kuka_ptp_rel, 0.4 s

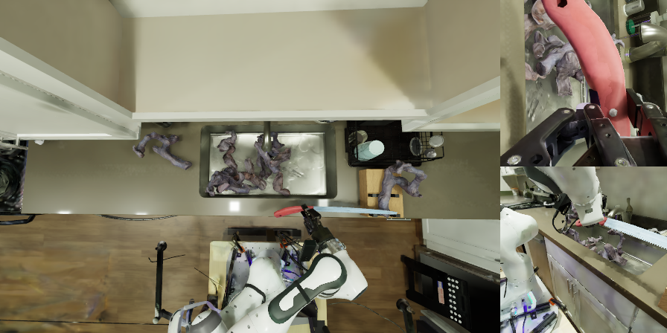R joints -61 -51 6 -161 60 101 3, 337 -123 204, 69 42 -59, 65 1 76, 30. Camera 420 54 1150, 9 6 -99, 5 -100 -6

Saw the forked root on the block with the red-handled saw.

PTP_REL {A1 0.38, A2 10.66, A3 -8.24, A4 -0.82, A5 9.13, A6 -3.18, A7 -21.96}
GRIP(0.3)
